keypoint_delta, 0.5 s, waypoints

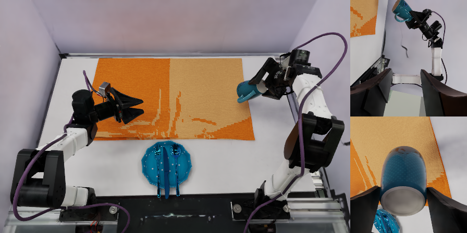R 334 785 601, -26 77 58, 78 52 -34, 69. L -120 741 482, 85 15 50, 4 -98 22, 43. Camera 964, 1 86 51, 100 -1 0

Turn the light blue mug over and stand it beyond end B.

R552507525589583423537503446 L500499500500496501500505500
